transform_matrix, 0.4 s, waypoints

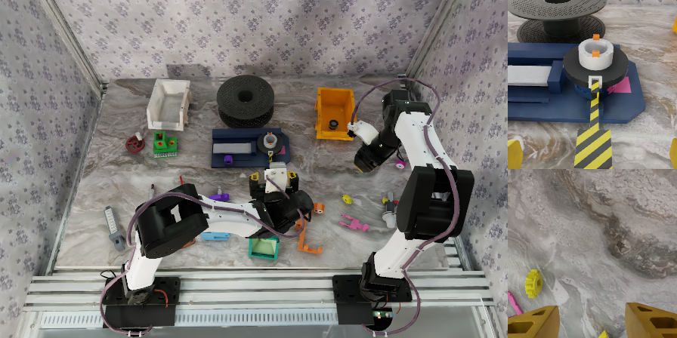R 326 -317 122, 9 15 -98, 66 -75 -5, 35. L 299 -51 95, 94 3 -33, 4 -100 2, 80. Camera -161 -6 947, 49 1 -87, -1 -100 -1
right matrix: 0.745 0.660 0.092 0.326 0.645 -0.749 0.153 -0.317 0.170 -0.054 -0.984 0.122; gripper: 0.035
left matrix: 0.327 0.036 0.944 0.299 0.029 -0.999 0.028 -0.051 0.945 0.018 -0.328 0.095; gripper: 0.080

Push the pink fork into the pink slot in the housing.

right matrix: 0.513 0.849 0.123 0.198 0.769 -0.519 0.374 -0.348 0.382 -0.098 -0.919 0.094; gripper: 0.034
left matrix: 0.326 0.037 0.945 0.299 0.029 -0.999 0.030 -0.051 0.945 0.017 -0.327 0.096
